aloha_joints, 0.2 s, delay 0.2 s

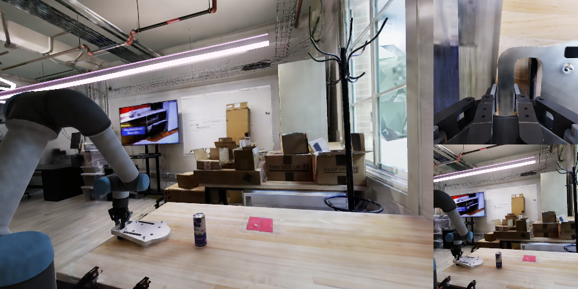R joints -168 -60 110 -140 -83 8, 521 283 46, -2 12 -99, 8 -99 -13, 19. Camera -210 -500 473, 95 30 -4, 30 -95 -6
[-2.927, -1.041, 1.911, -2.450, -1.442, 0.132, 0.22]

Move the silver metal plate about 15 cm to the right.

[-2.985, -1.067, 1.955, -2.471, -1.447, 0.080, 0.00]
